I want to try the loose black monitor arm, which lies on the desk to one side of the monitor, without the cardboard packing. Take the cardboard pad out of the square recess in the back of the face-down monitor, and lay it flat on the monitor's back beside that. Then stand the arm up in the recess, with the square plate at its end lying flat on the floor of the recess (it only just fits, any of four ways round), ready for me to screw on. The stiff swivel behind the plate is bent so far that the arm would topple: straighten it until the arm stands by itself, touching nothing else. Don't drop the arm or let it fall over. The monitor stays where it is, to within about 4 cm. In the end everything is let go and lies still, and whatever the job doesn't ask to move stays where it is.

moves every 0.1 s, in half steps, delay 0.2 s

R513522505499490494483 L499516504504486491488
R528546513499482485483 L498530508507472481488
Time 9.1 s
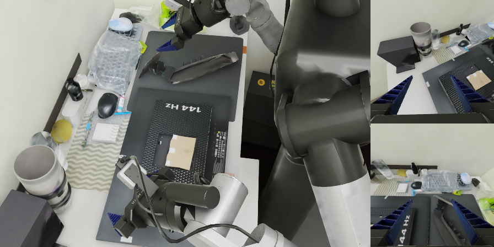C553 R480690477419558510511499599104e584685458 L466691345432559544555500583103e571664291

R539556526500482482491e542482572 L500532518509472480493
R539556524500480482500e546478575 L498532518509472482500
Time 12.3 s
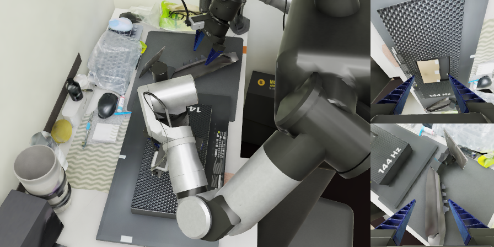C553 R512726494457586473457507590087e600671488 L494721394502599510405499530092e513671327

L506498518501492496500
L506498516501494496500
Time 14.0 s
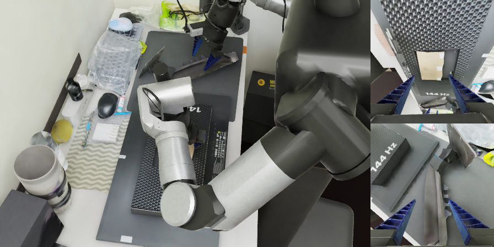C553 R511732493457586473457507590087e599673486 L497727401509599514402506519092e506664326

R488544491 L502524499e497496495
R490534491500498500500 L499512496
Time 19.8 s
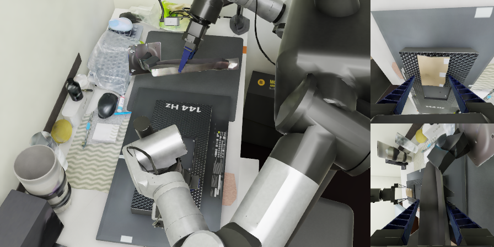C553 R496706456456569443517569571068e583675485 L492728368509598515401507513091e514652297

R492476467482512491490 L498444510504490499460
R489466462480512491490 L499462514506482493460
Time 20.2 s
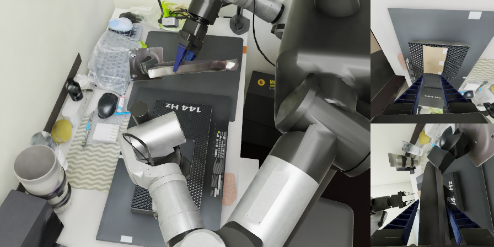C553 R494699449454564438530577557068e582675484 L493717370511598518401510506038e513647296

R486456455473516485490 L500470525510468486488
R489458454471516485490 L501472523509468488500
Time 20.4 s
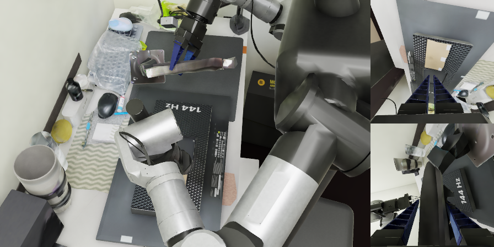C553 R492694445453560435538580546068e580675484 L493713372514596522401516495006e512647296

R489456454470514487490 L502472525509470488500e510516500
R488460456471516485490 L502472525510470486500e510516500
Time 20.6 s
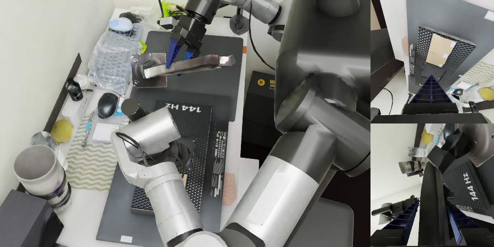C553 R490690440452556433546581536068e579675483 L493710375516595527404521484000e513648296

R488460458471516483490 L502470525510468486500
R490464456471514485490 L500470525510468486500
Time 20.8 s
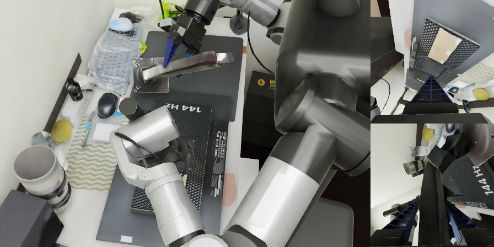C553 R489686436451552430553581524068e578677481 L493707378518593532407527474000e514649296

R492470457471516485490 L504470526512470486500
R496476456469516482490 L503484515506482493500
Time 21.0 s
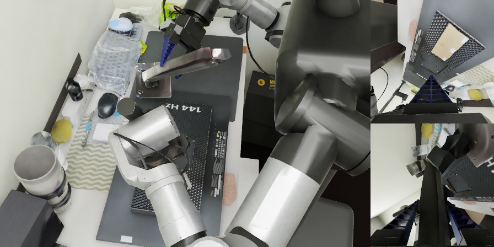C553 R488682432450548428559580512068e578678478 L493704380518591538413533463000e514649296

R497484454472514481490 L501496502
R499490452472514481490
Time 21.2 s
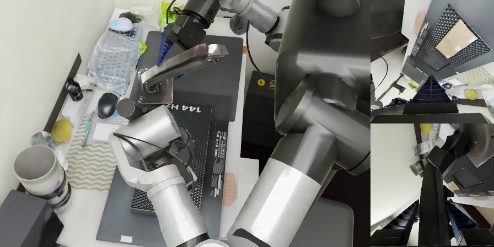C553 R487679428448544426565576500068e578679475 L494701383518589542418538457000e515650295

R502494451472516481490e528512480
R504500450472516481490e537510484
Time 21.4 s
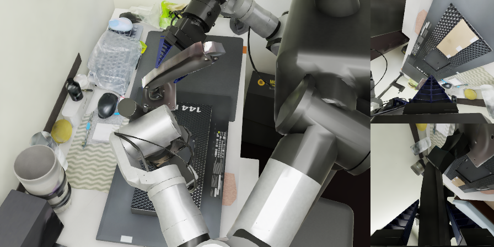C553 R487678424447540425570571488068e579681472 L494701383518588543419538456000e515650295

R506506450472514481490
R508510450474514481490
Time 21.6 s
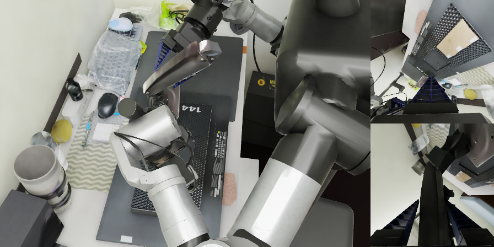C553 R486677420444536425573564477068e582682469 L494701383518588543419538456000e515650295

R507506456479512485490
R507504463482508487490e530500503
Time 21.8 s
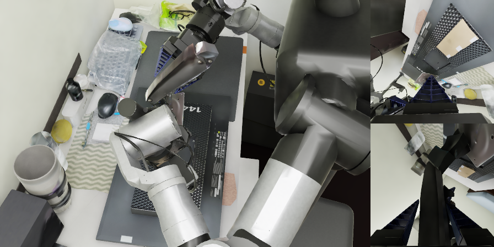C553 R487678415443534425576556467068e585684466 L494701383518589543419538456000e515650295

R506502468484508490490e526494519
R509506471488504491490
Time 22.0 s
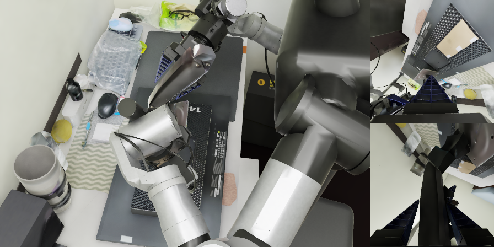C553 R487679412441532426577549460068e588684463 L494701383518589543419538456000e515650295

R508504475489502493490
R503498480491504496490
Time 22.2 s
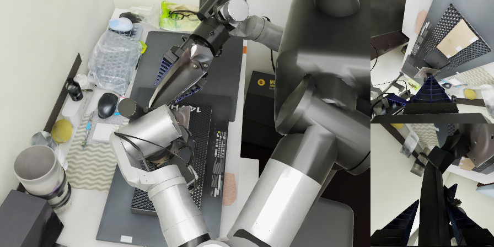C553 R487680410440531426578544455068e590684465 L494701383518589543419538456000e515650295

R502498482493504496490e512494517
R504498483493502496490e512492526
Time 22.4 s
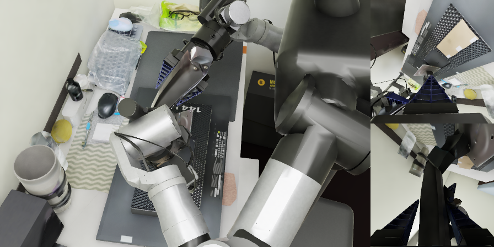C553 R488681408440531426578542453068e591684465 L494701383518589543419538456000e515650295

R507500481493500496490
R505498481491502496490
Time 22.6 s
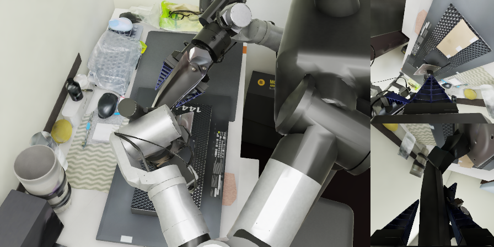C553 R488681408439530427578540451068e592684466 L494701383518589543419538456000e515650295

R502496484492502498490
R503494488e504496509
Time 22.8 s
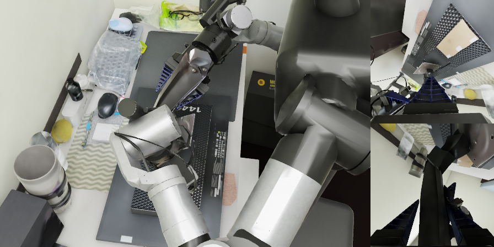C553 R488682406439530427578537450068e593683467 L494701383518589543419538456000e515650295

R502494490e503496513
R502494490
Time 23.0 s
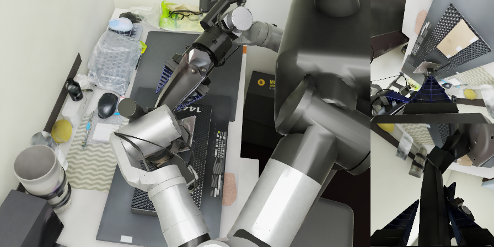C553 R488682406438530427578536449068e594683466 L494701383518589543419538456000e515650295

R502492490
R502492492
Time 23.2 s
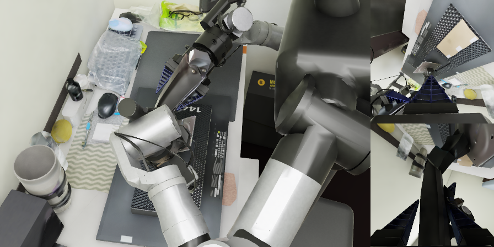C553 R488682406438530427578536449068e594683468 L494701383518589543419538456000e515650295

R501494494
R501496496
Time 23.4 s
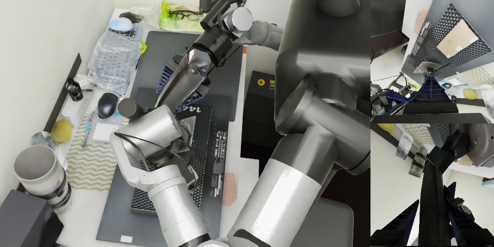C553 R488682405438529427578536449068e594683468 L494701383518589543419538456000e515650295

hold
hold
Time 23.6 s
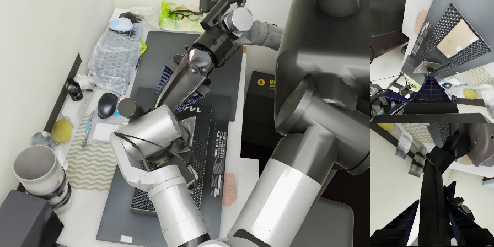C553 R488681405438529427578536449068e594683468 L494701383518589543419538456000e515650295

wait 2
R502504499497500503490 L502512507
R502508499496498507490 L507522514
R502516500495498505490 L510526517
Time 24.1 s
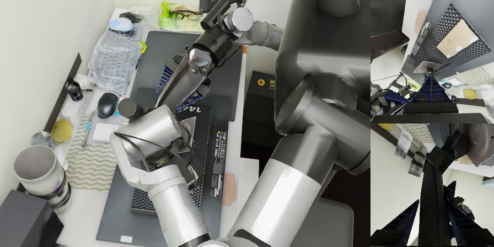C553 R488681405438527426578536449068e594683467 L494701383518589543419538456000e515650295

R501518502495500505490 L508526516
R502516500494498507490e510496509 L509528514
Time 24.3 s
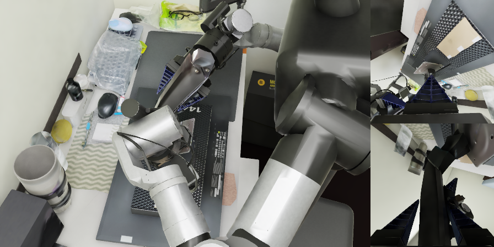C553 R489681404438524425577538449068e595683467 L495704385518589543419538456000e516652296

R504516501494498507490e507496512 L509528514
R504518501497498505490 L509528514
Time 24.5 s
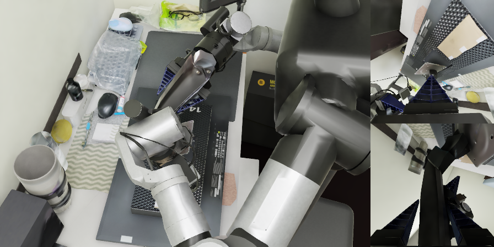C553 R489682404438520424576539448068e596683466 L495706386518589543419538456000e516653297

R504518499495498505490 L509528514
R502518500 L507528512
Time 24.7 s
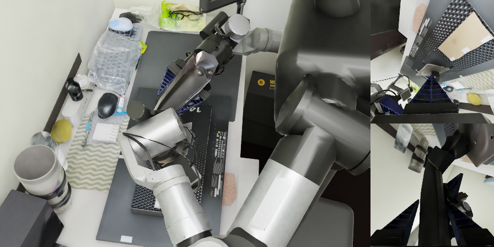C553 R489683404438517424575541448068e597683467 L496709388518589543419538456000e516655298

R500522502 L505528512
R496518501e490496514 L506530510
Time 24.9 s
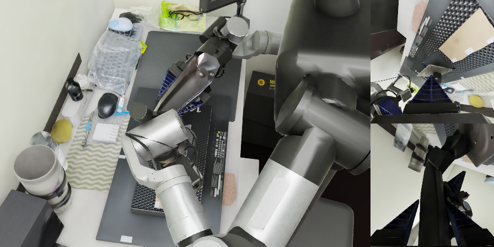C553 R489684404437514423574541447068e597683466 L497712389518589543419538456000e517657300

R492510500e485496519 L508530510
R494506499 L508530510
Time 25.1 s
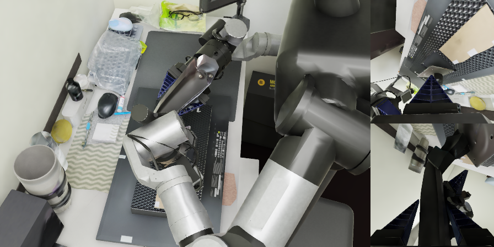C553 R488686405437514423574541447068e597683466 L497715390518589543419538456000e517658301

R498510501 L507528512
R502512500 L503530505
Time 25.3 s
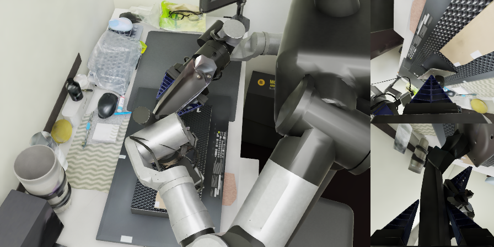C553 R488687404438514423574540447068e596683468 L498718392518589543419538456000e518660301

R504512499504502499490 L500530500
R509508496 L505528495
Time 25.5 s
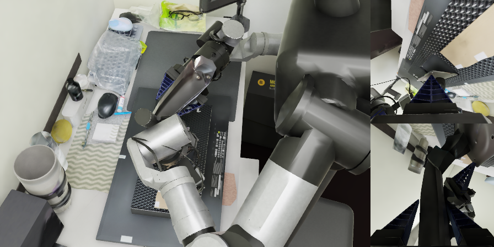C553 R487688404438514423575540447068e596683468 L498720393518588543419538456000e518661302

R512510495504498501490 L514528491
R512512495e505496514 L521530491
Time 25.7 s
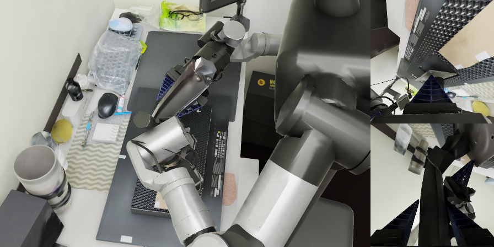C553 R488688404437515424574541447068e597683467 L497722393516588544418537456000e519662303

R512516495504498499490e505494514 L523534489497502495500
R512516493505498497490 L524536487495502495500
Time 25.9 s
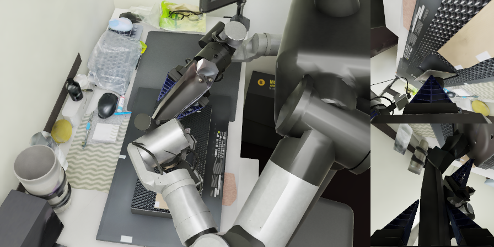C553 R489688404437515424574542447068e598683468 L497723394516588545418537456000e519663303

R512516495505498497490 L524536487495500495500
R509518496 L524536487495502495500e518516502
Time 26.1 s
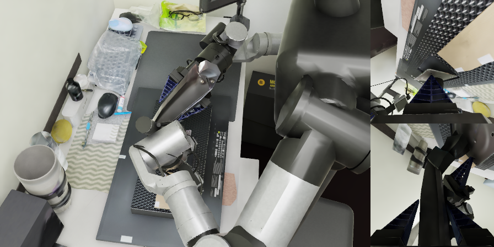C553 R490689403437516424574543448068e598682469 L497725394516588545418537456000e520663303

R510518494504498499490 L524536487495502495500e517516504
R507518496 L522536487495500495500
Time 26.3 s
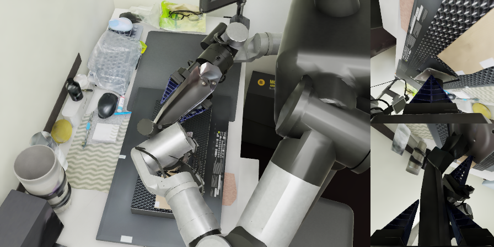C553 R491690403438517423575543449068e599682469 L498727394515588545418537456000e521664303

R507516496504498499490 L520534486495500495500
R504514499 L519528488495502495500
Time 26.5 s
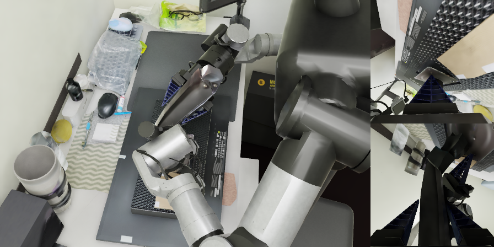C553 R492691402438517423575543450068e599682469 L499729394516588545418537456000e523665303

R504512501504500499490 L517528488495502495500
R504514499 L517530488495502495500
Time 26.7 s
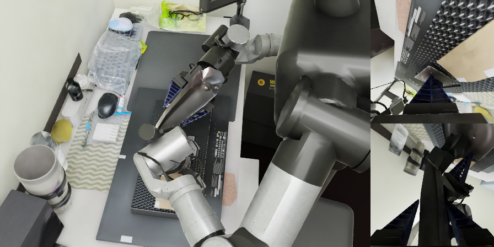C553 R492692401439518423575544451068e599682469 L499730394516588545418537456000e523666303

R502512499 L517528488495500495500
R502510500 L515524487495500495500
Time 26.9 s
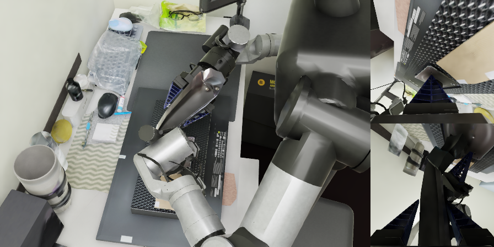C553 R493693401439519423575544451068e600682469 L499731394516588545418537457000e523666304

R502510500 L516526485495502497500
R502510500502500499490 L514528485495502497500
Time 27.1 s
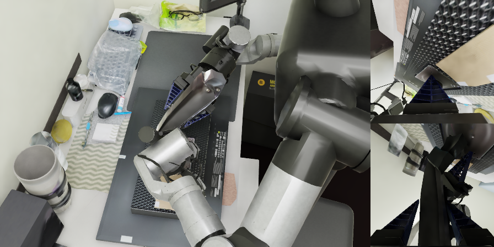C553 R493693401439519423575545452068e600682469 L499732394516588546418538456000e524667304

R502510500 L514530485495500497500
R500508502 L512526484495500497500
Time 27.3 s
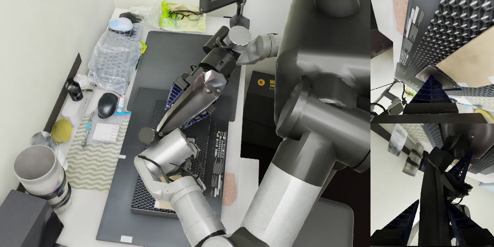C553 R493694401439519423575545452068e600682469 L499733394516587546418538457000e524667304

R500506502 L512522484493502496500
R500504502 L512520484493502494500
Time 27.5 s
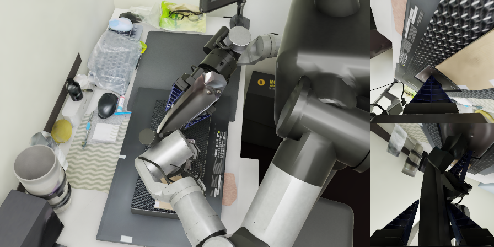C553 R493694401439520423575545452068e600682469 L499733394516587546418538457000e524667304

R499504504 L512518484495500497500
R499504504 L512518484495500497500
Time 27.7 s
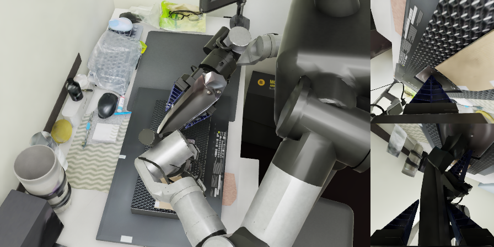C553 R494695401439520423575545452068e600682469 L499734394516587546418538457000e524667304

R499504504 L512518484495500497500
R499504504 L512518484495500497500
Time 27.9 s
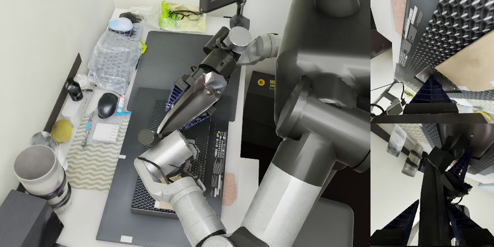C553 R494695401439520423576545452068e600682469 L499734394516587546418538457000e524667304

R499502504 L512518484495502497500
R499502504 L512518484495502497500
R500502502 L512518484495500497500
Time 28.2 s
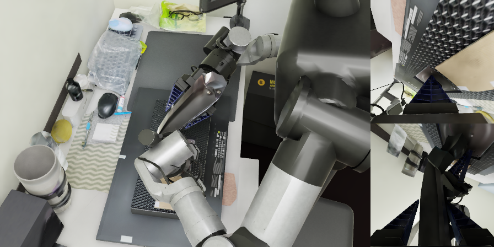C553 R494695401439520423575545452068e600682469 L499734394516587546418538457000e524667304

L512518484493500496500
L512518484493500496500
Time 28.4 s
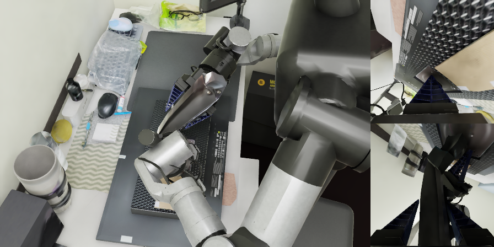C553 R494695401439520423575545452068e600682469 L499734394516587546418538457000e524667304

L512518484495502497500
L512518484495502497500
